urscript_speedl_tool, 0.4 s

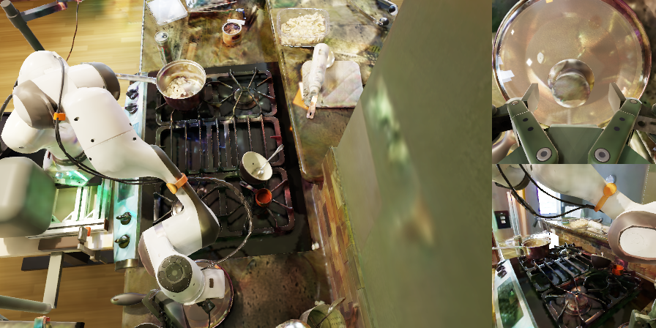R -152 1043 111, -1 100 -1, 73 0 -69, 79. Camera 1110, -1 89 45, 100 1 0

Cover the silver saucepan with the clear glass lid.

speedl(in_tool([0.001, 0.000, 0.001, 0.00, -0.01, 0.00]), a=5)
rq_move(199)
